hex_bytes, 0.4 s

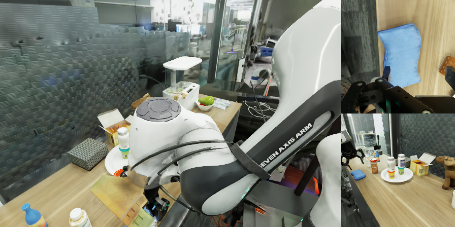R -83 457 282, -19 97 12, -80 -23 55, 74. Camera 530, 0 49 87, 100 0 0

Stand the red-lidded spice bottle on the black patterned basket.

822AB67169105B163925C
